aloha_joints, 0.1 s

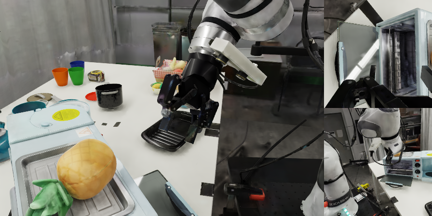R joints -5 -36 -14 -167 46 134 4, 366 12 235, 34 57 -75, 69 39 61, 71. Camera 374 464 520, 4 -89 -45, -100 -5 0
[-0.079, -0.627, -0.251, -2.921, 0.809, 2.335, 0.071, 0.80]

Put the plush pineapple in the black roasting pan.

[-0.149, -0.719, -0.006, -2.876, 0.678, 2.294, 0.545, 0.81]
